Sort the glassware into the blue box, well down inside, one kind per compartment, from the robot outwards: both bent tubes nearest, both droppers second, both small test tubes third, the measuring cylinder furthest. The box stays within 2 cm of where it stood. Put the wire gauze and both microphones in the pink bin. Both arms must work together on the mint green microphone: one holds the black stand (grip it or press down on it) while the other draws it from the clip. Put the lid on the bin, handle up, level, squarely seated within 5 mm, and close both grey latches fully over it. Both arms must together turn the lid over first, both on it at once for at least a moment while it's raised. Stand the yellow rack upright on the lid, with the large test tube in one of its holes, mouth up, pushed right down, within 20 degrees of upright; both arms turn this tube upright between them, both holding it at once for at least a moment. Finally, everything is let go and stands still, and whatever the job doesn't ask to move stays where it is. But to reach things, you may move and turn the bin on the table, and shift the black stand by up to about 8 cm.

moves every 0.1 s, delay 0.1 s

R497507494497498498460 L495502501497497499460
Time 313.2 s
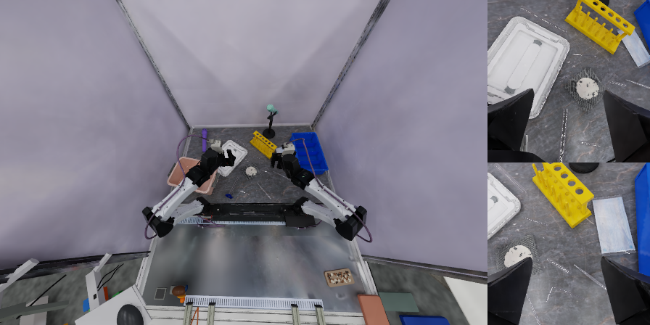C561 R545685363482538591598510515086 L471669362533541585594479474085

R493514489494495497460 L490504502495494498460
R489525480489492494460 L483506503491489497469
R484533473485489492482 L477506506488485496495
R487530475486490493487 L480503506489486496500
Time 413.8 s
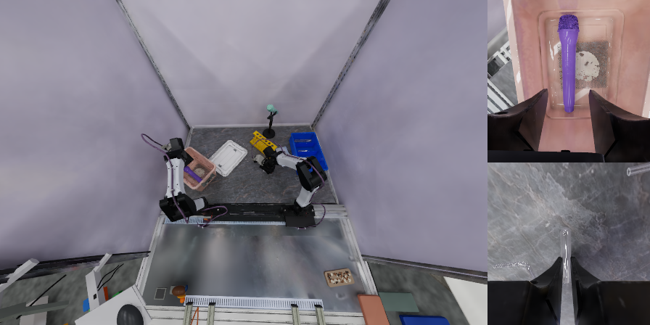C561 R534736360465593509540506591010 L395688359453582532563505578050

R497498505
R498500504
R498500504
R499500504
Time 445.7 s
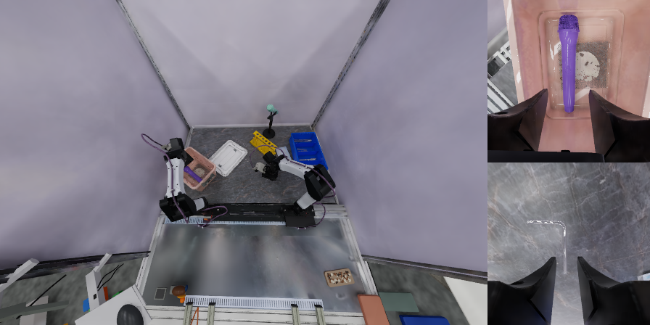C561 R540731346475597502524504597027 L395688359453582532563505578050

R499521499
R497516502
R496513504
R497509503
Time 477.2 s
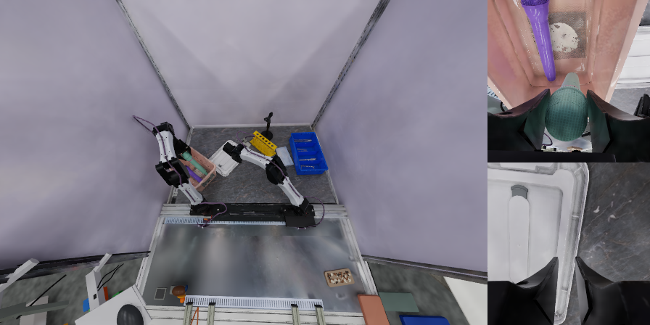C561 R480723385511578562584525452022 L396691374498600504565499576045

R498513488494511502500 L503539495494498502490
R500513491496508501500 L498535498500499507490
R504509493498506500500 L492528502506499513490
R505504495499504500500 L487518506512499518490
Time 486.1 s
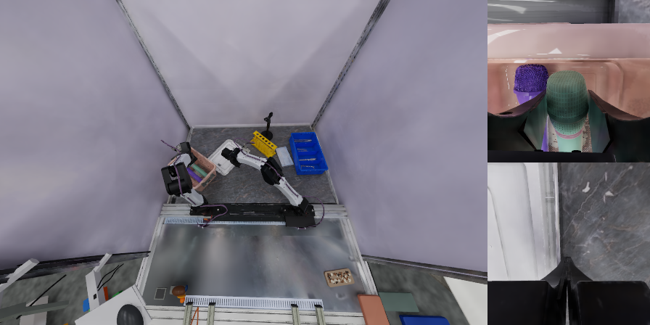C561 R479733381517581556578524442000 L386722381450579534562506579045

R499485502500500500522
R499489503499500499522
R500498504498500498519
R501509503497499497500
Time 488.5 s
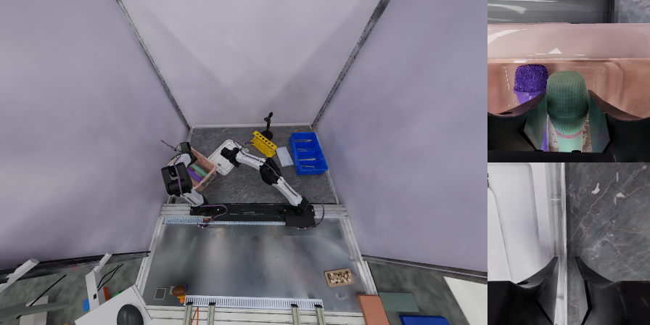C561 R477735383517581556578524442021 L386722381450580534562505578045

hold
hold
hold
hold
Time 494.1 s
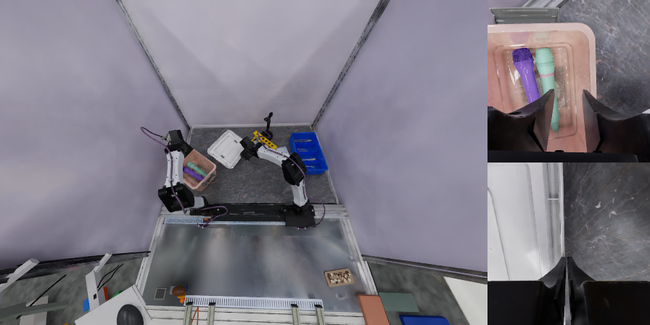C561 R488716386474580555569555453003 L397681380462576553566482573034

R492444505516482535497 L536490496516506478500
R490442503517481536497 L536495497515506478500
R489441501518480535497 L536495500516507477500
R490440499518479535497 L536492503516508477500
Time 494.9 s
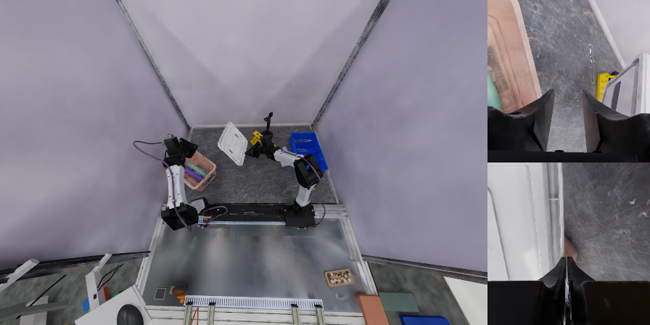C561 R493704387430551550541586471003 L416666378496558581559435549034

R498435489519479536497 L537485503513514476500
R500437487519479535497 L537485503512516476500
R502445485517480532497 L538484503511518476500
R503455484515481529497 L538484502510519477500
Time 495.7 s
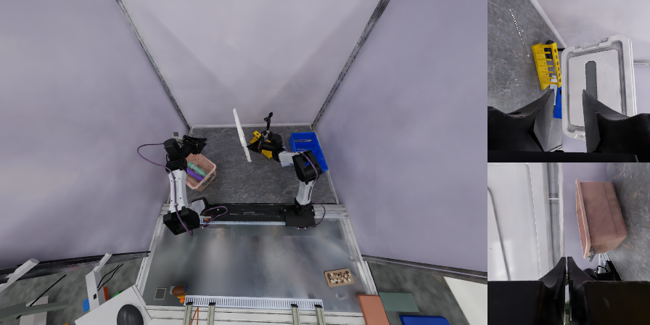C561 R496685387406501535498600490003 L435652379537528588535407515034

R503480484509492510497 L542485500504526481500
R502485486508494507497 L541486500502527482500
R502490488506496505497 L541486499500528484500
R502492490505497503497 L540484498500529486500
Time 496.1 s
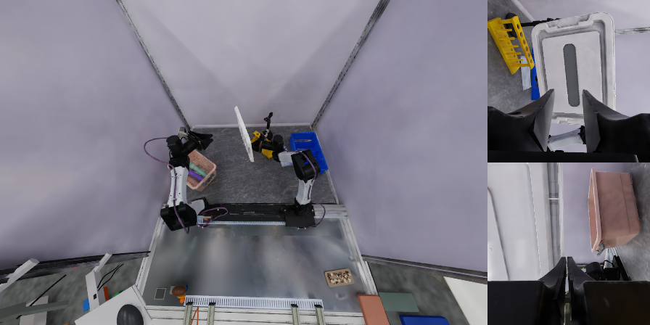C561 R496681386405493530491599494003 L447644380560514579521402502034

R502494491505498503497 L539480497500529488500
R502496492504498502497 L538473496502529489500
R501495494504499502497 L538470494503529489500
R501495497504500502497 L537472494503529489500
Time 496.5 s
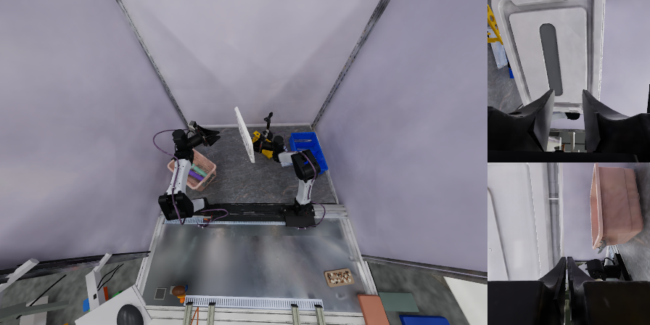C561 R497680384404491528489599495003 L459639381580505560508400497034

R501495499503500501497 L534477495502526490500
R500497500 L530480497501523492500
L522485497501517494500
L518489499500511496500
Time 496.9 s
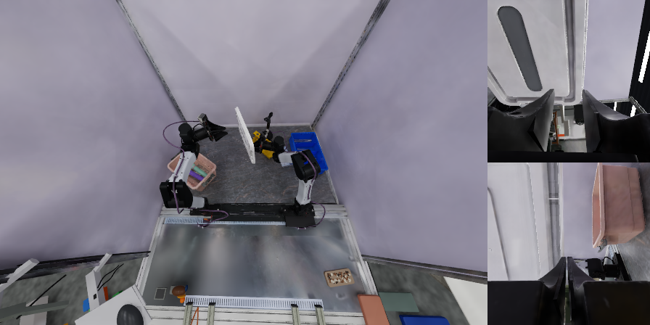C561 R497679383404489526488599498003 L470631380592495539497400494034

L515495501499507497500
L515499504498505498500
L513502507498503499500
L511504509497502499500
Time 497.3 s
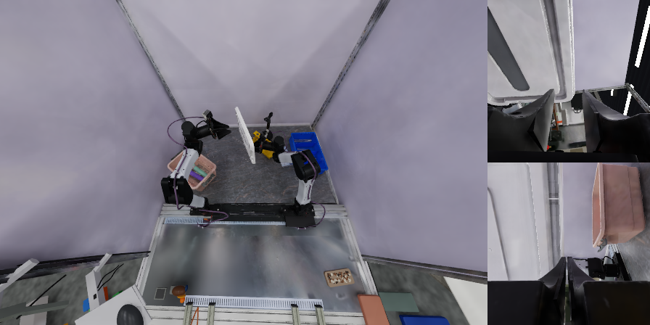C561 R497679383404489526488599498003 L475627379595492530494401491034

L507505510496501499500
L507506511496500499500
L508507512496499500500
L510506512496499500500
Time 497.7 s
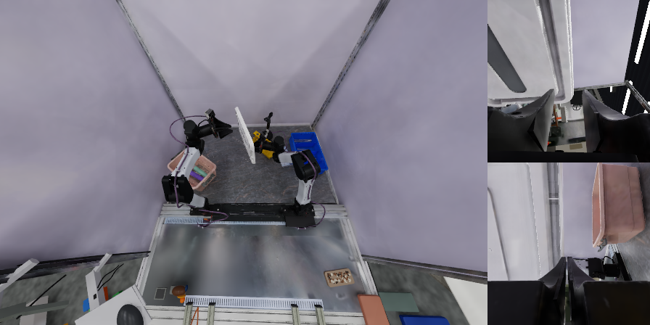C561 R497679383404489526488599498003 L478626379596491527493401491034

L508506512497498500500
R500498501 L505509513496498500500
R500498501 L502512514495497500500
R500497501 L501512514495497500500
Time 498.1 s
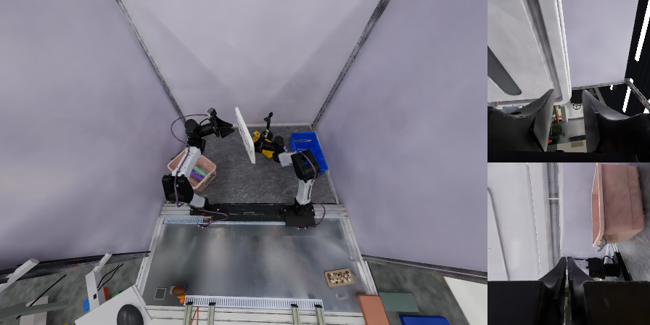C561 R497680383404490526488599497003 L480625378596490526493401490034

R500497501 L501512513495497500500
R500497501 L501512512495498500500
R500497501 L501511511495498501500
R500497501 L501509507496499501500
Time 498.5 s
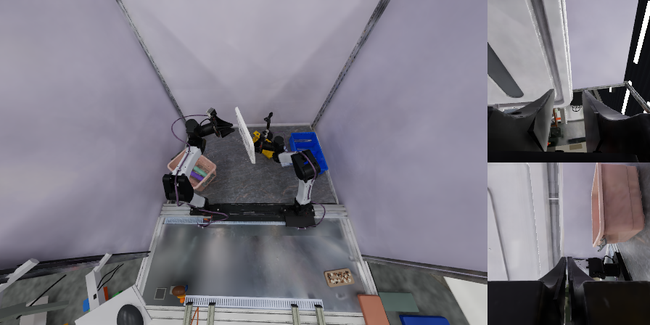C561 R497680383404490526488599496003 L480626380596491528493401492034

R500497501 L501505503
R500497501
R500498501
R500498501
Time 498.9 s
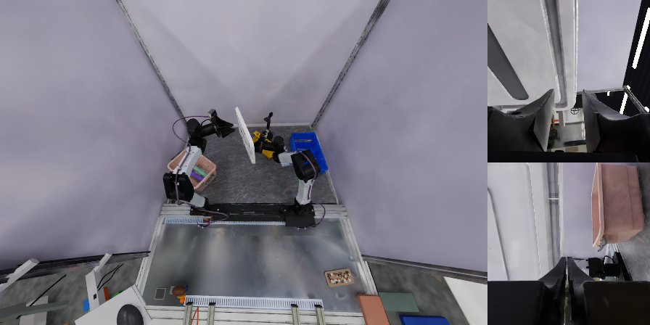C561 R497680383404490526488599496003 L480628382595492529493400495034

R500498501
R500498500
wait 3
L504497501499500503519
L509496504497500507519
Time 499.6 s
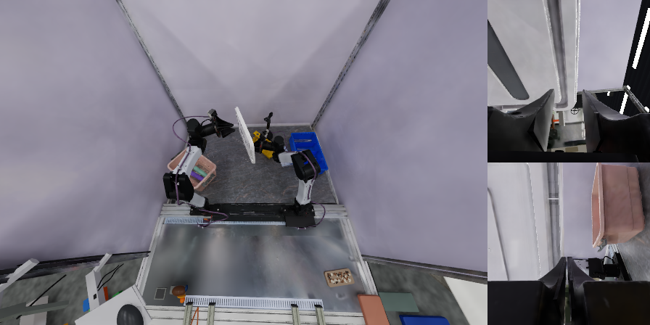C561 R497679383404489526488599497003 L480628382595492529494400495036

L513494506496500510514
L514496509494499512500
L515505512492499510500
L517512514490498509500
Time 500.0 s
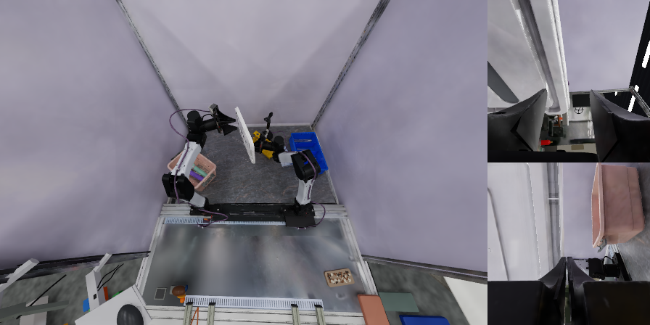C561 R497679383404489526488599497003 L484622383596499528501400493053

L517516512491498507500
L515513510493499505500
L511507507496499504494
L507503506498499503494
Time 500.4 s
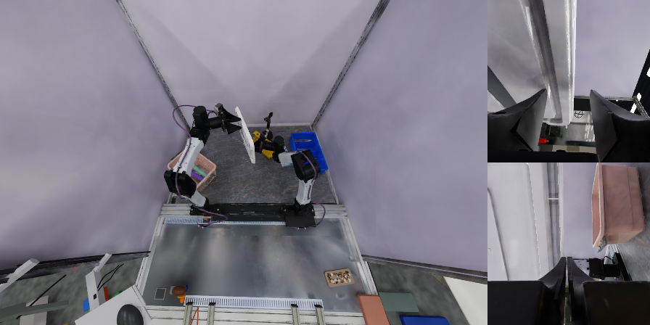C561 R497679383404489526488599497003 L490625386596507528507400501052

L506501504499499503489
L506501503499499502493
L506501503499500501489
L506501503499500500494
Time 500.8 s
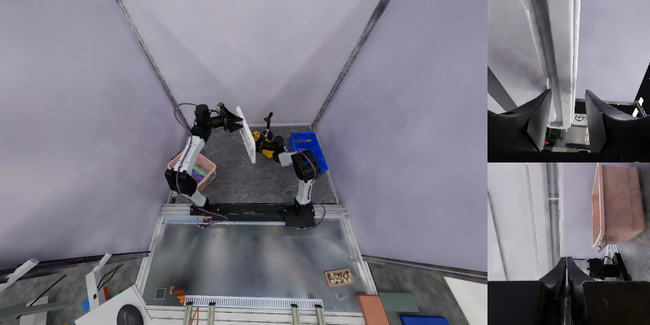C561 R497679383404489526488599497003 L492625387595510529510401502040

L505501504500500500490
L505501503500500500494
L504500503500500500489
L504499502501500500493
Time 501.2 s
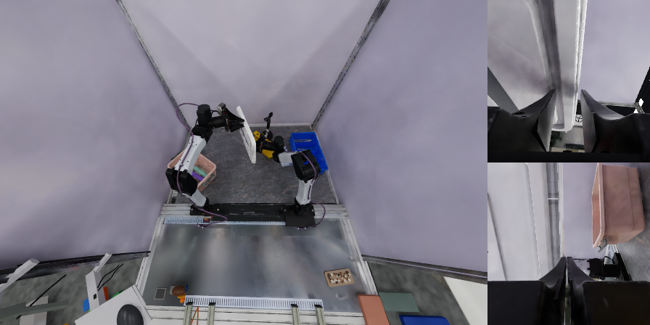C561 R497679383404489526488599497003 L494626387595511529511401503029

L503500502500500500488
L503502503500500500492
L502502503500501500479
L501502502500501500481
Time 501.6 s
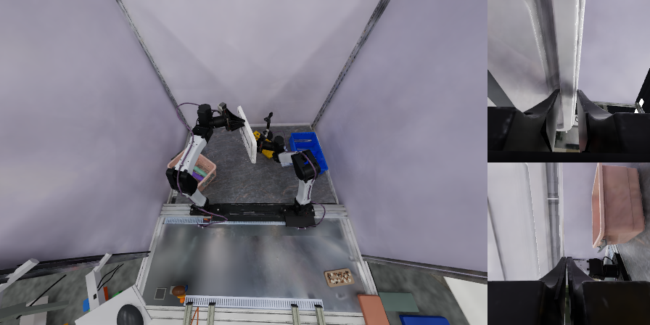C561 R497679383404489526488599498003 L494626387595511529511401502020

L501501502500501500482
L501502502500500500482
L500502502
L500502502
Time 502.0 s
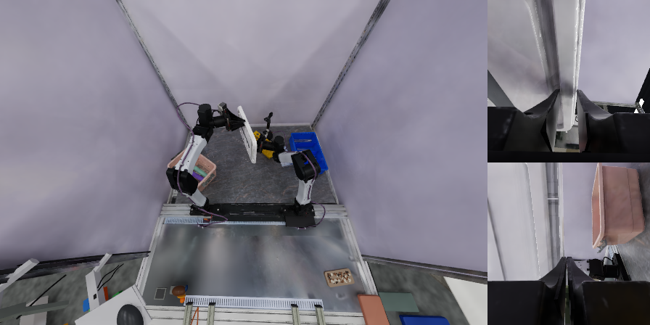C561 R497679383404489527488599498003 L495626388595511529511401502020

L500502502
L500502502
L500502502
L500502502
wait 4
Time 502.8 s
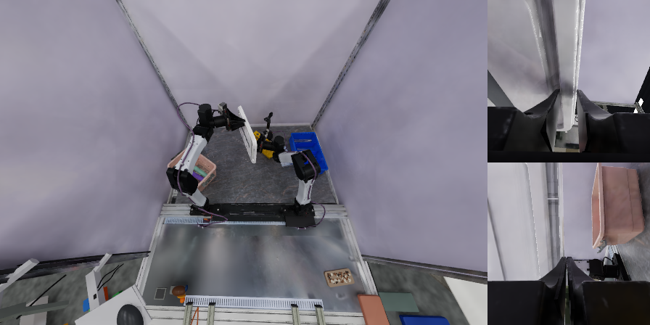C561 R497679383404489527488599498003 L495626388595511529510401502020

R500500500500500500522
R500500500500500500522
R500500500500500500519
R500503500 L499496496
R500503500 L499494494
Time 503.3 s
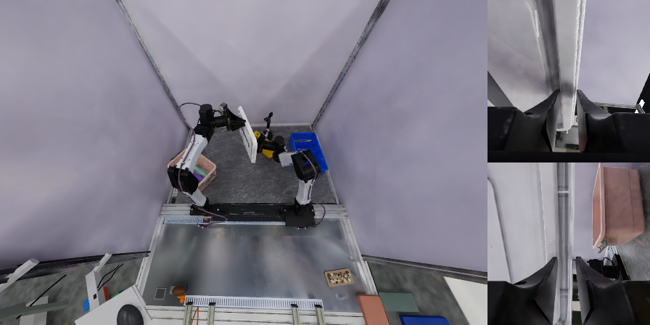C561 R497678383404488527488599499024 L495628389595512529511401503020

R500503500 L499494495
R500503500 L499494495
R512505504 L499494495
R524507507 L499494495
R534507507 L499494495
R540508506 L499495495
R531509499 L487493493
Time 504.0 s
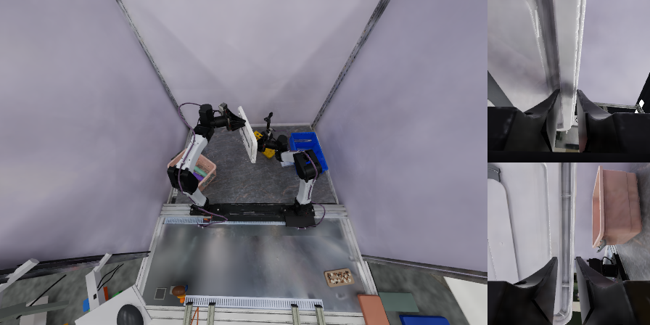C561 R504678386405488529487599500024 L495628389595512529511401503020

R521508493498497499500 L476492491
R510505492498497499500 L465490491500498503490
R503504492499497499500 L456488494499497507490
R501504495 L455487495499497509490
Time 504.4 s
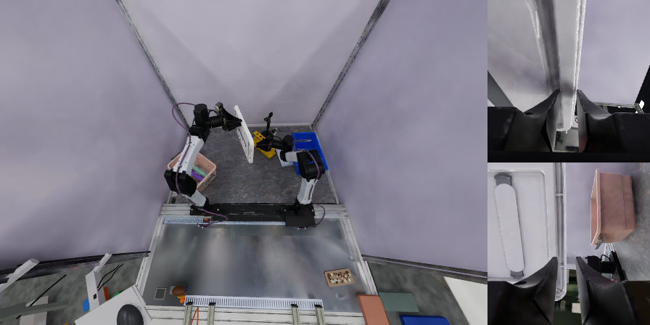C561 R512679386405488529487599500024 L488624387594512532512401503020

R500505496 L456483494500497510490
R500506497 L457488494499498510490
R500506498 L458497497496498511490
R500506498 L471508501494500508490
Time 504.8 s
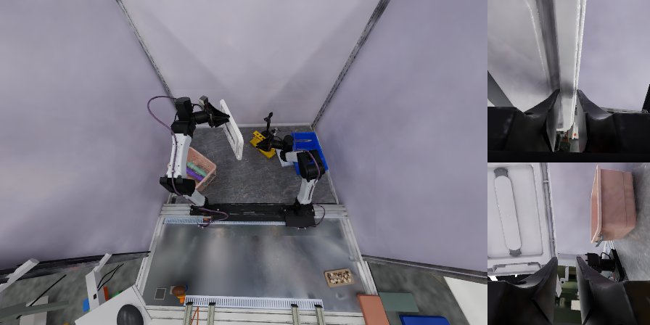C561 R512679385405488527488599500024 L474614385589518541521402498020

R500504499 L469515502496499507490
R500503500 L466518500499499506490
R500502500 L459511501505497506490
L454505502511495508490
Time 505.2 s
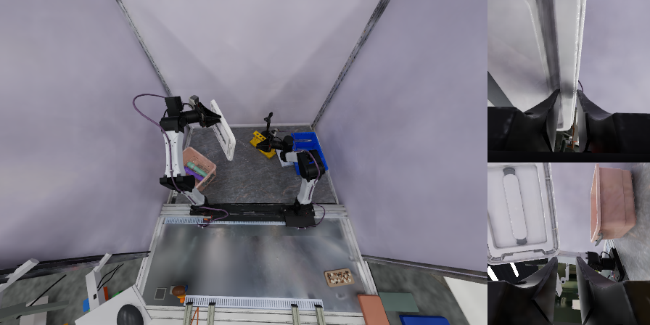C561 R512680385404489527488599499024 L463615385585526546529404500020

L455504501514495509490
L466502499512498507490
L465503497513496509490
L464502495513495510490
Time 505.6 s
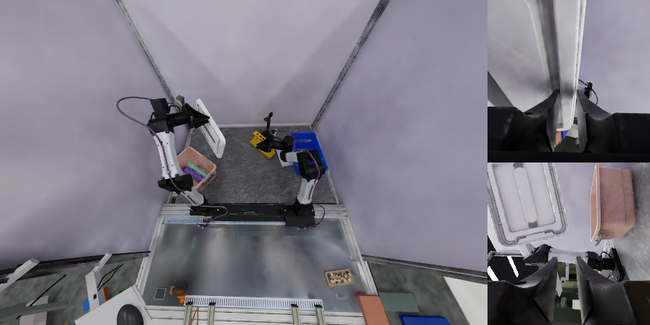C561 R512680385404489527488599499024 L448617386576529558539408495020

L471500494512496509490
L473511494505495511490
L476525496497494512490
L482527499494495510490
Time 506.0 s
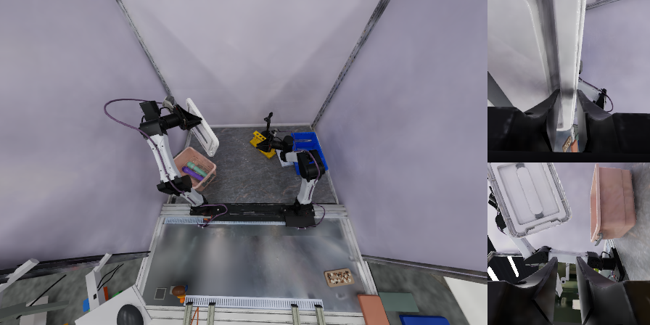C561 R512680385404489527488599498024 L439617384569531566548413490020

L481533502488493511490
L482538503485493511490
L481545504480491512490
L479553505477490512490
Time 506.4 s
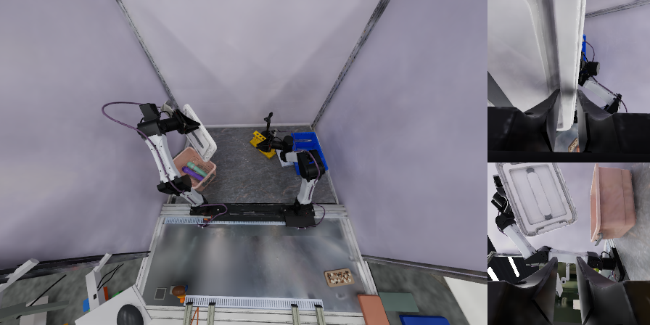C561 R512680385404489527488599498024 L434625383560544567558419502020

L479556506475490513490
L479556505475490513490
L480557505475490513490
L480558504474490513490
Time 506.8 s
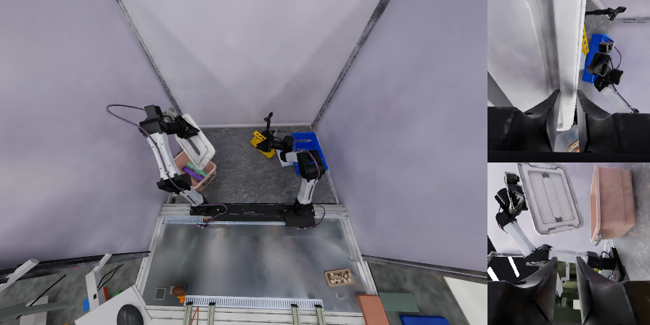C561 R512680385404489527488599498024 L429638383545564562567429524020

L479560504473489512490
L479562504472488512490
L479563503471487511490
L479562502471487512490
